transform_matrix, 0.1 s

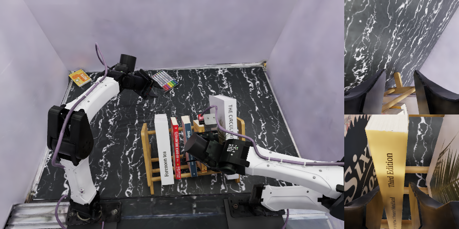R 186 -110 139, 72 7 -69, 9 -100 -1, 30. L 451 56 167, 45 -53 -72, 46 -55 70, 39. Camera -119 4 830, 56 -1 -83, -4 -100 -2
right matrix: 0.683 0.092 0.724 0.186 0.059 -0.996 0.070 -0.110 0.728 -0.005 -0.686 0.139; gripper: 0.030
left matrix: 0.761 0.463 0.455 0.451 0.649 -0.548 -0.528 0.056 0.005 0.697 -0.717 0.167; gripper: 0.039

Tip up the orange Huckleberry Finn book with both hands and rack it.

right matrix: 0.684 0.088 0.725 0.174 0.049 -0.996 0.075 -0.114 0.728 -0.016 -0.685 0.156
left matrix: 0.760 0.464 0.455 0.451 0.649 -0.547 -0.528 0.056 0.004 0.697 -0.717 0.167; gripper: 0.040
